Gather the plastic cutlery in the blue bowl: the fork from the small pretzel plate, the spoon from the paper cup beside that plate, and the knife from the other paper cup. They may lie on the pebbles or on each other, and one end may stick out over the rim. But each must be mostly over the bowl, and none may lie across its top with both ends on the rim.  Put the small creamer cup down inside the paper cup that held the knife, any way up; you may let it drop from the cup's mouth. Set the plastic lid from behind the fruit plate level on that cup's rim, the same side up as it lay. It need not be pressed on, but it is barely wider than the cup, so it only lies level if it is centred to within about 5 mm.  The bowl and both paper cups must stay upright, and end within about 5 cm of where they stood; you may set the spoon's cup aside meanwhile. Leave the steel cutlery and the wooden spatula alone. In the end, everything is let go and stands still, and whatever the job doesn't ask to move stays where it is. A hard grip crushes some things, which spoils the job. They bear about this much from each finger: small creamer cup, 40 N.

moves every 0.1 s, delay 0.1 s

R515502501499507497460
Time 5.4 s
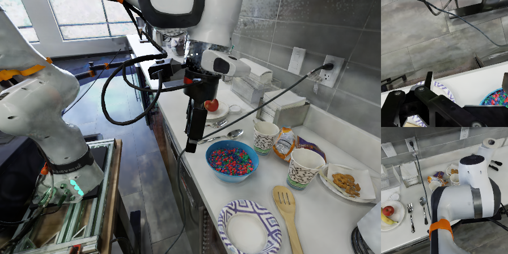C535 R496575335479596480494519598088e396473361

R530504503498513494460
R533504503498514494460
R541504504498517493460
R547505505497519492465
R542503505498517493475
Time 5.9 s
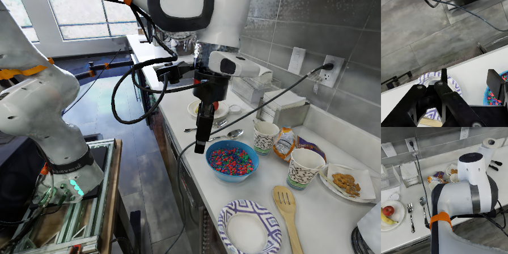C535 R504576336484597480509522597050e400473361

R545504506498519493485
R548504506498520492494
R542503505498518493500
R545504505498519493500
R548505505498520492500
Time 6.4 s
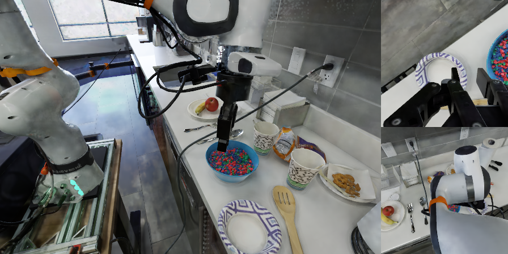C535 R518578337489597479531523592030e411474361

R543504504499517493500
R546504505499518492500
R549505505498520492500
R542503505498518493500
R545504506498519492500
